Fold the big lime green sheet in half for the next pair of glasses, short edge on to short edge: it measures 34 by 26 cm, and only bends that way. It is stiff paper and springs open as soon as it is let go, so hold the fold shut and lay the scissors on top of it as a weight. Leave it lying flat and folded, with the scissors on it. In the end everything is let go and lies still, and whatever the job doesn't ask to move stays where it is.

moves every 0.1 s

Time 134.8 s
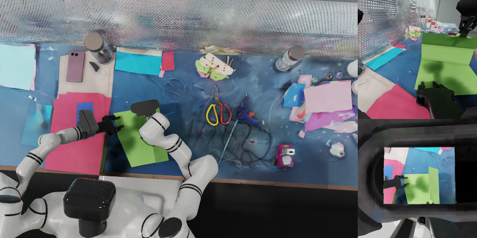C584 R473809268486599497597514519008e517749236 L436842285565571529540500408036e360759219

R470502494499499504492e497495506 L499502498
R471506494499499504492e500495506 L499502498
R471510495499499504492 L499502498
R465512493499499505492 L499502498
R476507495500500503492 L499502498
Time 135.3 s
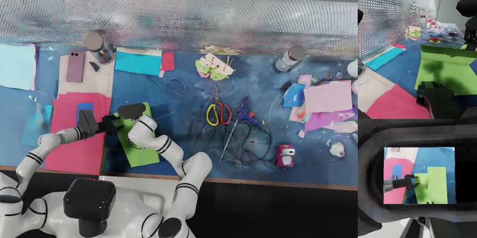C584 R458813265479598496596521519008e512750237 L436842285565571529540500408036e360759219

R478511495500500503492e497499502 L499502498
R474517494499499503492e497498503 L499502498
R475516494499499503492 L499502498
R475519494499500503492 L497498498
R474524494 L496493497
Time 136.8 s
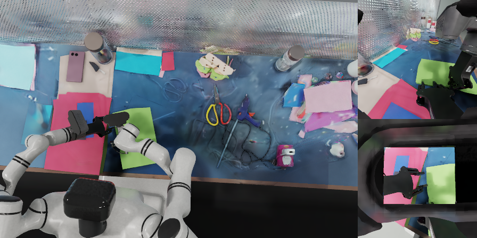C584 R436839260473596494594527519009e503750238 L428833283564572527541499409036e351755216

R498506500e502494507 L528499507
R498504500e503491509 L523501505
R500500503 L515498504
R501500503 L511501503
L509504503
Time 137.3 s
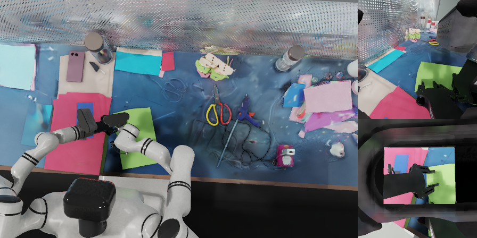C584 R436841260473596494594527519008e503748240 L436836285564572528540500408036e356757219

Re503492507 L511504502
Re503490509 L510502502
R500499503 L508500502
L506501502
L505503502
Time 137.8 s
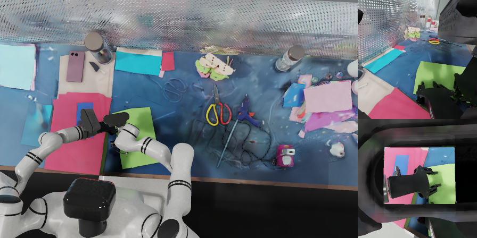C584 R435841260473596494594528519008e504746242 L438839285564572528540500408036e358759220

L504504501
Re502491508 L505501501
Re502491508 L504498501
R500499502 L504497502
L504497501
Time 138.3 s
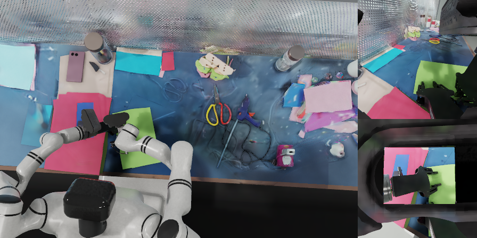C584 R436841260473596494594527519008e504744244 L438840285564572528540500408036e359759220

L503497501
L503497501
L503498501
L502498501
L501498501
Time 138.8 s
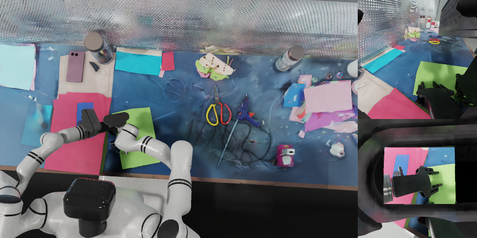C584 R435841260473596494594528519008e504744244 L439839285564571528540500408036e359759220

L500499500
hold
hold
hold
R500498500500500500540 L500503500
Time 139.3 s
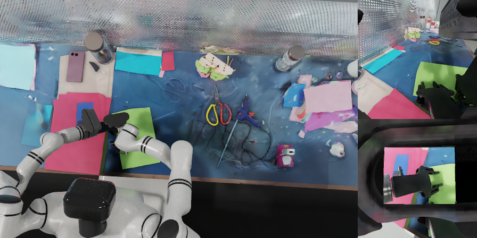C584 R435841260473596494594528519012e504743244 L439839285564571528540500408036e359759220

R500497500500500500540 L500506500
R502492500500500500538 L500507500
R504488501500500500518 L502506500
R514482503501500499506 L502503501
R524478505502501498500e525483509 L500502500
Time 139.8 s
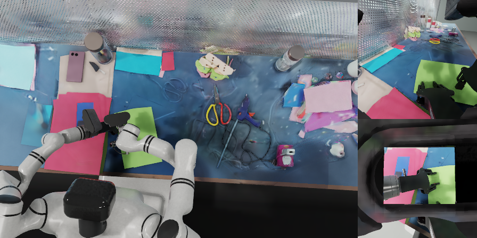C584 R437836260473596494594527519053e507742245 L439841286565571528540500408036e361760221

R522485505e520485507 L499502499
R526491506502500498500 L499502499
R531492504501501498500 L499502499
R538492506501502497500 L499502499
R539493506501501497500
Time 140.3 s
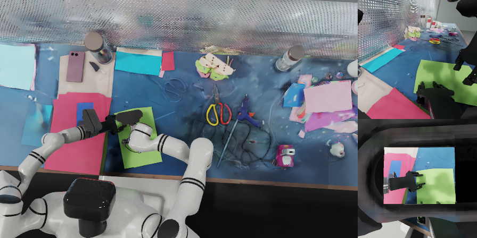C584 R453830263477597498595523518053e520735246 L439842286565571528540500408036e361759221

R538494505502501497500
R539495505502502497500 Le496497504
R539497505502501497500e527497486 Le496497504
R540498505502501497500e526498485 L498502499
R538497505502502498500 L498502499
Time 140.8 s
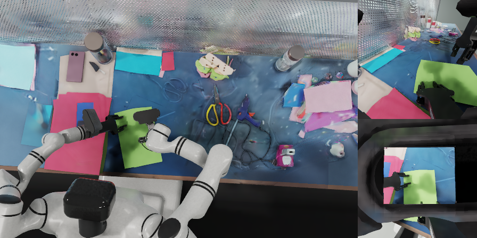C584 R471828265481598501597519518053e533732241 L440842286565571528540500408036e360759221

R539498506502501498500 L499501499
R538498506501501498500 L499501499
R537498505501502498500 L499501499
R537498506502502498500
R538499505502502497500
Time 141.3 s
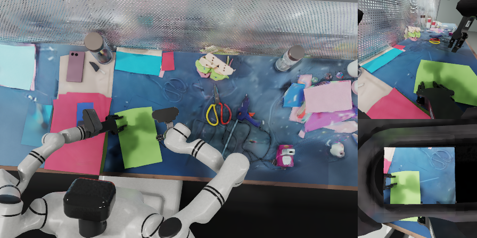C584 R490827268485599504598514516053e544728235 L440842286565571528540500408036e360759222

R537499505502502497500e516497483
R536499505e515498482
R538500504501501498500
R539501504502502497500
R537500505502502498500
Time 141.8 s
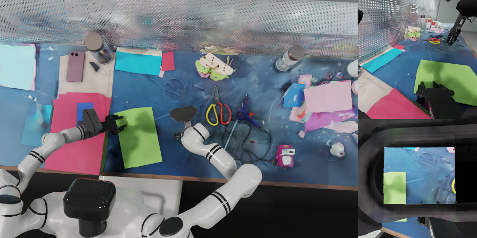C584 R507827270488599507598510516053e550725228 L440842286565571528540500408036e360759222

R538501505502502498500
R538501505502502498500
R537501504502502497500
R537501505502502497500
R536501505
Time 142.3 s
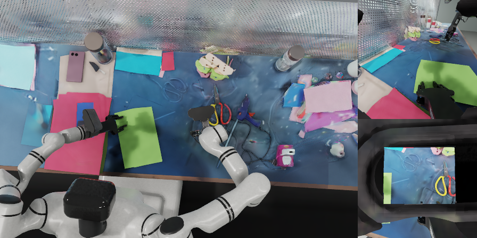C584 R527828273493599511599505514053e555722222 L440842286565571528540500408036e360759222

R537502505501502498500e505503488
R535502505502503498500e503504488
R529504501
R521503501501501499500
R518501503
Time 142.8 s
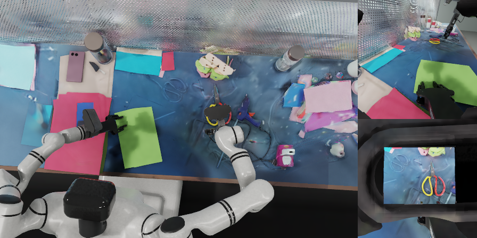C584 R542829275496599513599502512053e557722218 L439842286565571528540500408036e360759222

R515501502
R514501502501501499500
R509501502
R508501502
R508501501
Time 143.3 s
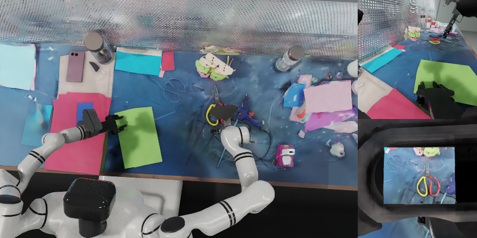C584 R548829276498599514599501512053e557722217 L439842286565571528540500408036e360759222

R507501501500501499500
R506501501
R505501501 Le496497503
R502501501 Le496497503
hold
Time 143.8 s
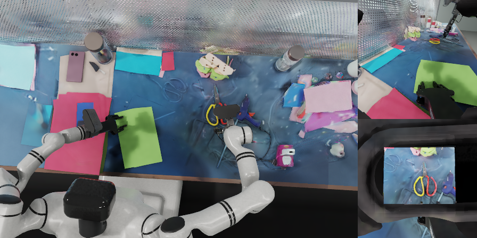C584 R551830276499599514599499511053e557723217 L439842286565571528540500408036e359758222

R497500501
R498500500
R498500500
hold
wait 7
R498502513
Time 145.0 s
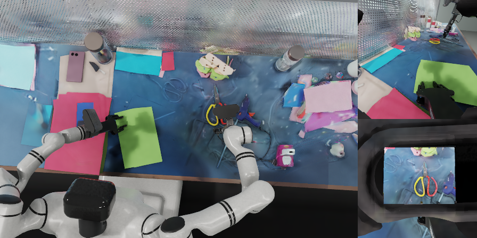C584 R550830276499599514599500511053e557723217 L439842286565571528540500408036e359758222

R496504526
R492507536501499501500
R490509533
R491509526
R492511518
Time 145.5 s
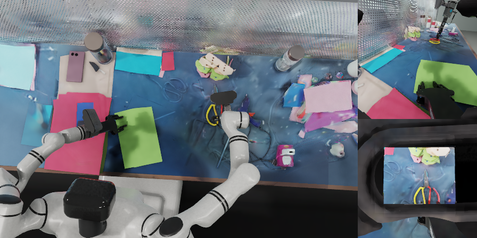C584 R549834290498599515599500512053e548728230 L439842286565571528540500408036e359758222

R495513512
R496513509
R496508507
R496507504
R499507502
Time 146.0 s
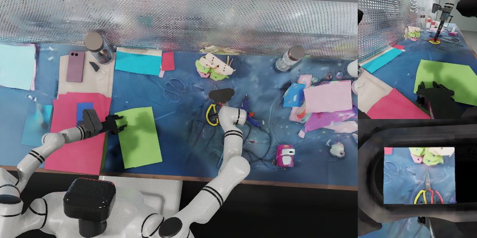C584 R548839293498599514599500512053e542732235 L439842286565571528540500408036e359758222

R499507501
R499507502
R499504502
R499504502
R499505502
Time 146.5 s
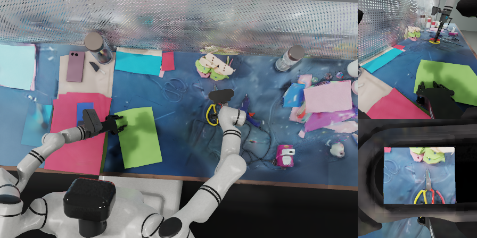C584 R548842293498599514599500512053e539733236 L439842286565571528540500408036e359758222

R499504502
R499501502
hold
hold
hold
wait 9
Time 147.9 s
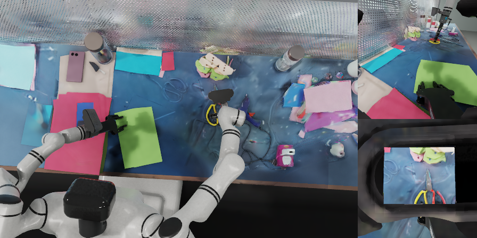C584 R547843293498599515599500512053e538734236 L439842286565571528540500408036e359758222

R500500500500500500460
R500501500500500500460
R500501500500500500460
R500501500500500500465
R500501500500500500465
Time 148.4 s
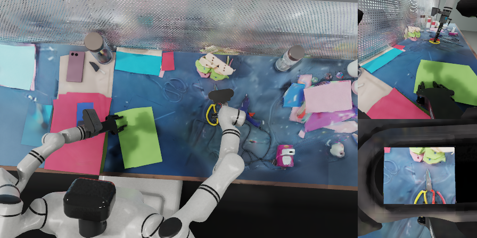C584 R548843294498599515599500512035e538734236 L439842286565571528540500408036e359758222

R500500500500499500465
R499495499
R500491499
R500483498
R498477496
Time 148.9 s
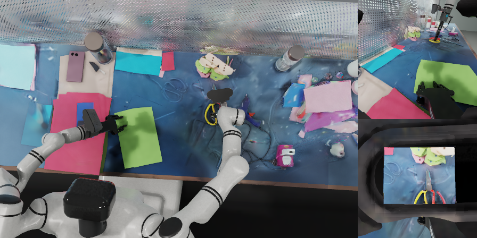C584 R545838294497599515599501512035e541732235 L439842286565571528540500408036e359758222

R499484497
R506494498
R506500497
R503500499
R502500499
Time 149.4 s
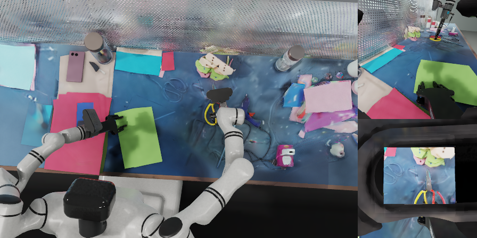C584 R545835293497599515599501512035e544730233 L439842286565571528540500408036e359758222

R502500499
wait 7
R486498494
R473496488
R474497489
R478497490500498499490
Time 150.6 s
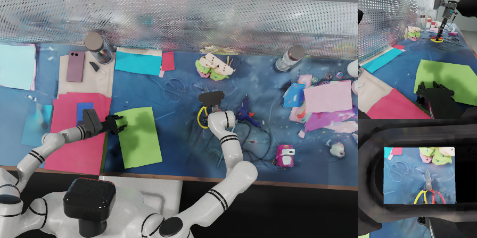C584 R536834289498599514599500512035e547728230 L439842286565571528540500408036e359758222

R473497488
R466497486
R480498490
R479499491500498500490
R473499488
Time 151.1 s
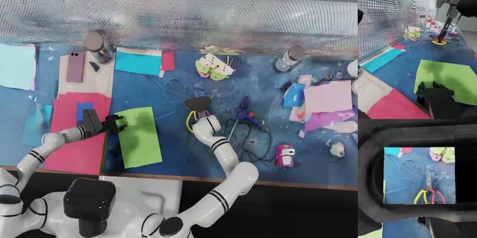C584 R523833284498599515599500513026e548728230 L439842286565571528540500408036e359758222

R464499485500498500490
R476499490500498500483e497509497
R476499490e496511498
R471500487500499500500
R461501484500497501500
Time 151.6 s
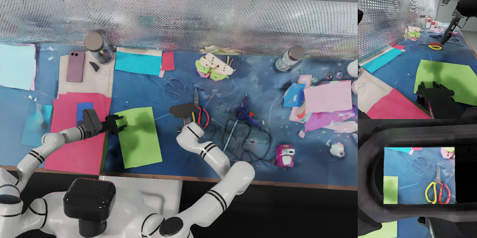C584 R509832277498599515599499515000e546732230 L439842286565571528540500408036e359758222

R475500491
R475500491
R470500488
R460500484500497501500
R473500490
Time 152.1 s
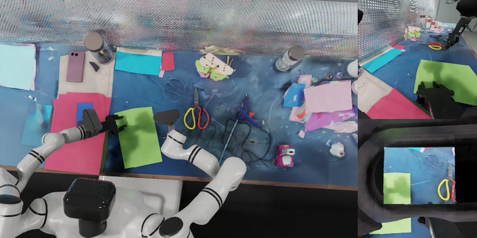C584 R496832271498599515599500517000e540736232 L439842286565571528540500408036e359758222

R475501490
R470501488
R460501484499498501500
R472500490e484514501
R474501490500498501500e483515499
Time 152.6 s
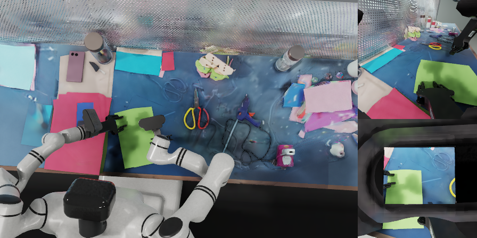C584 R483833266498599515598499518000e533741235 L439842286565571528540500408036e359758222

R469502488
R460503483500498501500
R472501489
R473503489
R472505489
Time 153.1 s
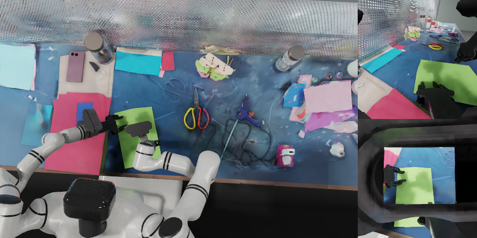C584 R470834261498599515598499519000e523747236 L439842286565571528540500408036e359758222

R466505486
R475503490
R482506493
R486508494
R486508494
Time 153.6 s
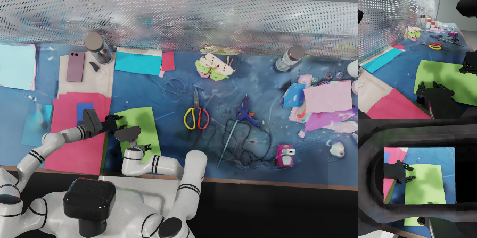C584 R461837257498599515598499520000e514750236 L439842286565571528540500408036e359758222

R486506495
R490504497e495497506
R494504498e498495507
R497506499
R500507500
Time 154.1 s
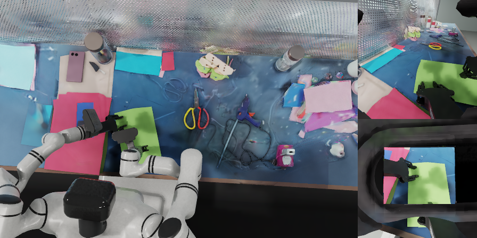C584 R458840256498599515598499520000e512750237 L439842286565571528540500408036e359758222

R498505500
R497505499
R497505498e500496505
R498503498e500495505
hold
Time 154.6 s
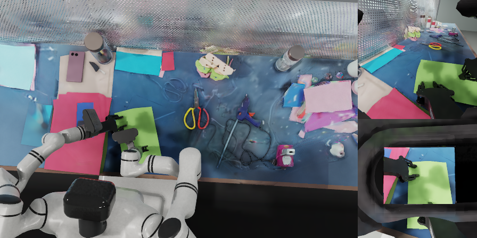C584 R458842255498599515598499520000e512749238 L439842286565571528540500408036e359758222

hold
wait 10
R507488502499501500540
R515475503499502500540
R527476509499502500540
R534484509499503499525
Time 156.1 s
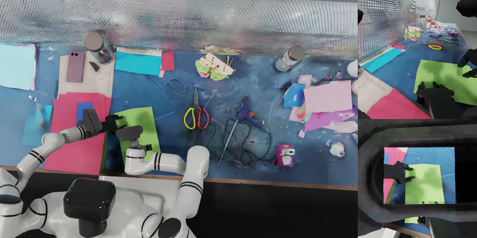C584 R464835257497599513598501518045e519745239 L439842286565571528540500408036e359758222

R538488510499504499513
R536490509498503499505
R538493510499503499500
R537494510499503500500
R538496509499503500500
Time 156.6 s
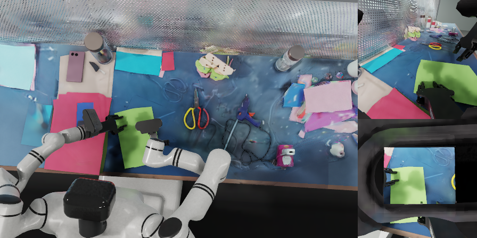C584 R480831261498599511599500514053e532739238 L439842286565571528540500408036e359758222

R538496510499503500500e525492486
R538497508498503500500e522493485
R538499508498504499500
R538499509499504499500
R537499510499504500500
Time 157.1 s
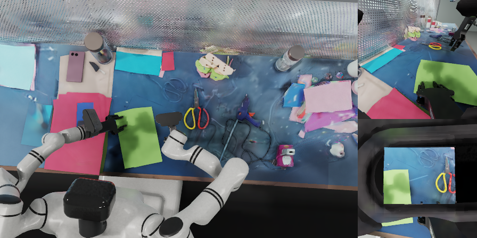C584 R500830266499600508600500509053e543733231 L439842286565571528540500408036e359758222

R538500509499504500500
R536500508499504500500
R531500507499503500500
R524500506
R518500504499502499500
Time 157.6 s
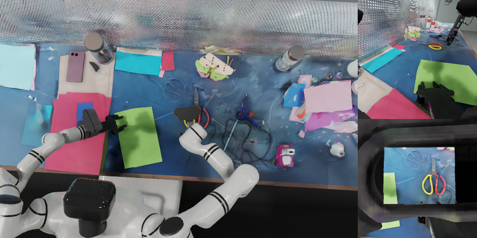C584 R515830270500600506600500505053e549729228 L439842286565571528540500408036e359758222

R515500503
R513499504e502502495
R511499504e502502495
R509501500499501500500
R507501500
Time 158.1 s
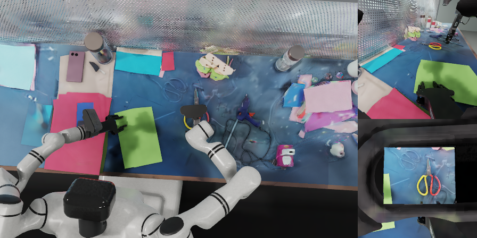C584 R520830271500600505600500503053e550729226 L439842286565571528540500408036e359758222

R507500502
R507500502500501500500
R507500502
R504500501
hold
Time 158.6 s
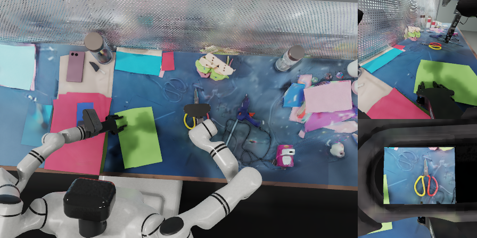C584 R523830272500600505600500502053e550729227 L439842286565571528540500408036e359758222

hold
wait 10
R500502513
R499503525
R494507533
R492510530
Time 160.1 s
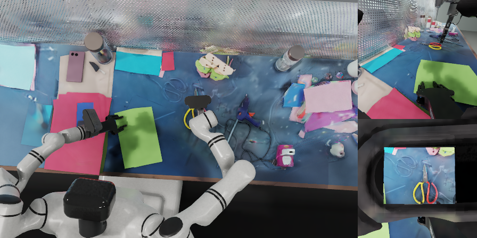C584 R524832282501600505600499502053e545730232 L439842286565571528540500408036e359758222

R492510523
R493512515
R494514509
R495514506
R495508503
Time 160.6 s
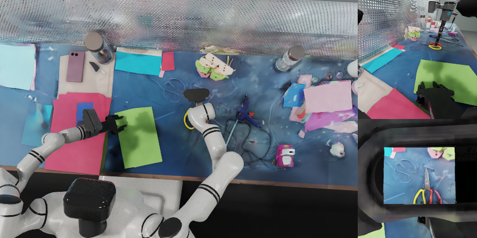C584 R523838288501600505600499502053e538733237 L439842286565571528540500408036e359758222

R496507500
R497508500
R498509499
R498508499
R498505499
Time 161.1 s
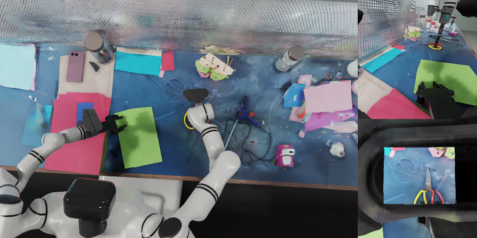C584 R523841288500600505600500502053e536735238 L439842286565571528540500408036e359758222

R498506499
R499507499
R499506498
R498503499
R499502499
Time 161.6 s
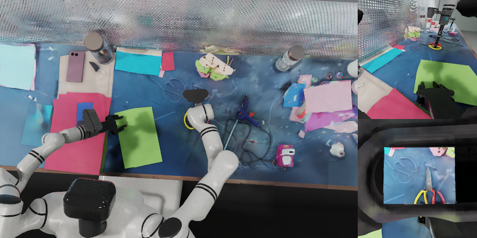C584 R522843288500600505600500502053e534736238 L439842286565571528540500408036e359758222

hold
hold
hold
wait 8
R500500500500500500460
R500500500500500500460
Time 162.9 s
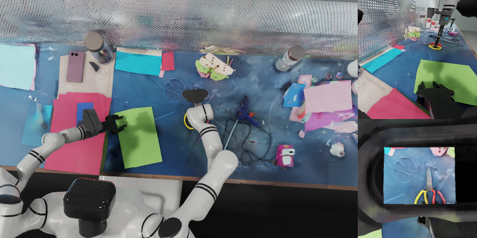C584 R522843288500600505600500502038e534736238 L439842286565571528540500408036e359758222

R500501499500500500460
R500501499500500500466
R500500500500500500466
R500500500500500500466
R500495500
R500491500
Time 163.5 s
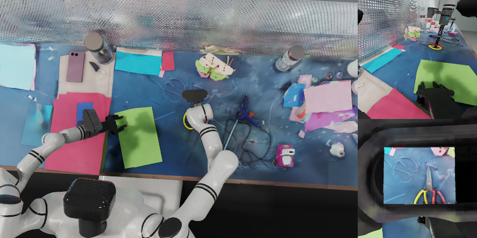C584 R521842288500600505600500503034e535735238 L439842286565571528540500408036e359758222

R498482499
R495476498
R498484500
R503494501
R503498501
